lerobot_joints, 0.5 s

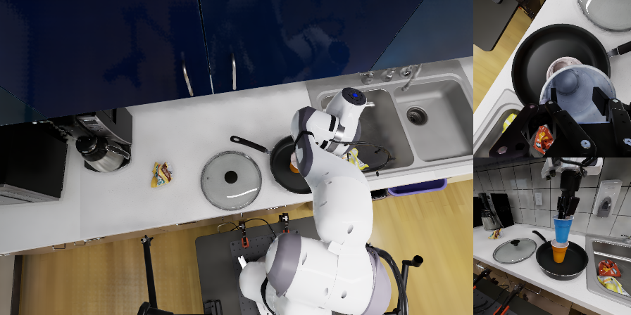R joints -20 -3 -10 -130 3 119 21, 420 -223 241, -8 11 -99, 81 59 0, 53. Camera 133 115 1221, 30 -6 -95, -18 -98 0
{"j1.pos": -19.7, "j2.pos": -3.3, "j3.pos": -9.6, "j4.pos": -129.7, "j5.pos": 2.8, "j6.pos": 119.3, "j7.pos": 21.1, "grip.pos": 61}

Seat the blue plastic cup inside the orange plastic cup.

{"j1.pos": -19.1, "j2.pos": 0.7, "j3.pos": -9.6, "j4.pos": -132.9, "j5.pos": 3.9, "j6.pos": 126.5, "j7.pos": 20.6, "grip.pos": 61}
